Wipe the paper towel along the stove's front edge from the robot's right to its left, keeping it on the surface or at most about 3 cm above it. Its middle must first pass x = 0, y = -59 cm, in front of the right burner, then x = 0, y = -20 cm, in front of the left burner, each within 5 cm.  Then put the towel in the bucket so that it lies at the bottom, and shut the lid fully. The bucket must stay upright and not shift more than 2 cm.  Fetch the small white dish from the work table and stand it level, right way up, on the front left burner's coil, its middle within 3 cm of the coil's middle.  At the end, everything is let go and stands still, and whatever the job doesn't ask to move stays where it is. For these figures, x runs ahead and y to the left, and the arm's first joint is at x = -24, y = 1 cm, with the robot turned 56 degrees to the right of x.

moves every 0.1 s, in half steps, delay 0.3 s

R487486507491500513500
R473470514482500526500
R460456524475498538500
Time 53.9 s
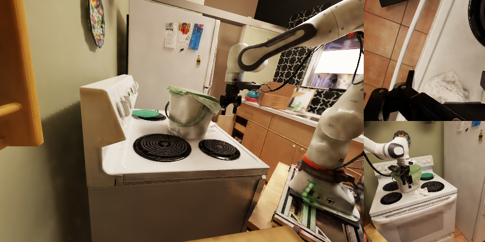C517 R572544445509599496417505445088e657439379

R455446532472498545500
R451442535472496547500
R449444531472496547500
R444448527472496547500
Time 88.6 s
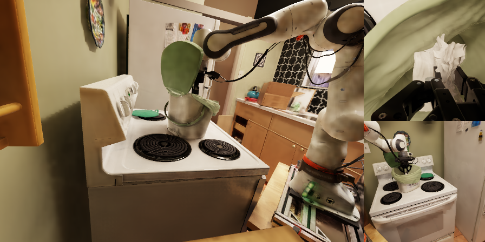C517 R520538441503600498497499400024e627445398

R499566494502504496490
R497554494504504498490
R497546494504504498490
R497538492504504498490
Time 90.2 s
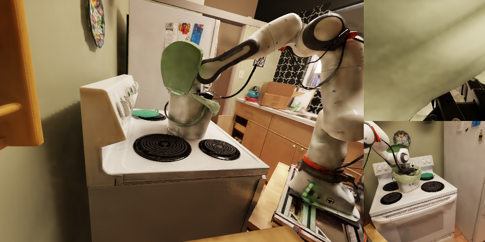C517 R522563442514599498497499400024e617450404

R497498492
R499498492
R503496494
R506496497
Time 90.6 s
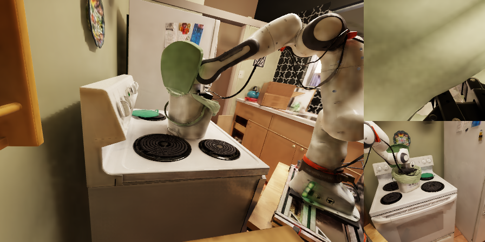C517 R522563441513599498496499400024e617451404

R506494499
R506494501
R504494502
R504496502
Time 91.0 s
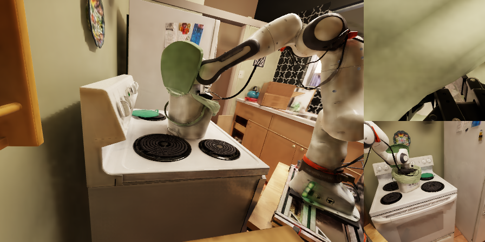C517 R521564440512599499495499400024e617450404

hold
hold
hold
hold
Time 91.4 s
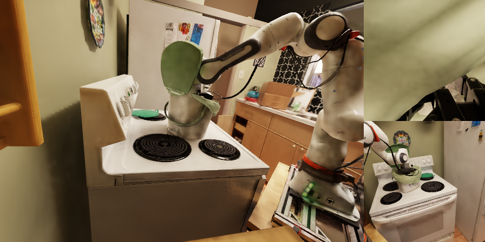C517 R522563440512599499495500400024e618450404

hold
R498502502500500500540
R498502502500500500540
R498502500500500500540
R498502500500500500531
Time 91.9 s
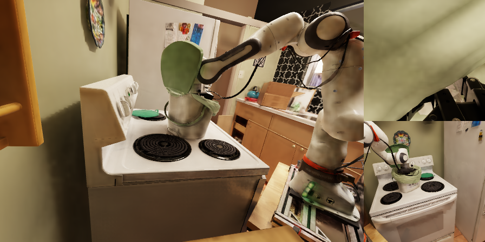C517 R522563441512599499495500400025e618450404

R498502500500500500522
R498502498500500500513
hold
hold
